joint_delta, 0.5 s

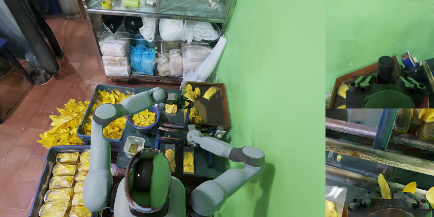R joints 14 37 -76 100 121 -28 46, 492 -224 78, 31 2 -95, 15 -99 3, 20. L joints -39 -79 84 -62 -64 -2 31, 640 -219 362, 21 -81 -55, -89 7 -45, 29. Camera -105 -36 1387, 56 2 -83, 7 -100 3

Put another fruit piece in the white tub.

R552465481565535499527494 L499501500500500501498471
